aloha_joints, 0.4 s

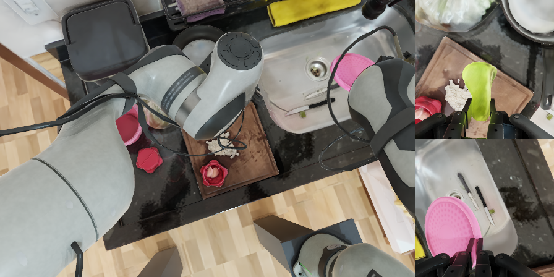R joints 123 29 -144 -156 28 142 71, 393 -477 222, 19 -9 -98, -89 42 -21, 7. L joints -11 35 -39 -101 25 126 -94, 458 -159 127, -1 -1 -100, 55 -84 0, 27. Camera 289 -51 861, 17 -5 -98, -31 -95 0
[-0.196, 0.615, -0.674, -1.763, 0.440, 2.201, -1.649, 0.30, 2.139, 0.508, -2.511, -2.724, 0.483, 2.478, 1.233, 0.08]

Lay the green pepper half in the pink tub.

[0.074, 0.352, -0.723, -2.089, 0.216, 2.348, -1.701, 0.30, 2.139, 0.508, -2.511, -2.724, 0.483, 2.478, 1.233, 0.00]
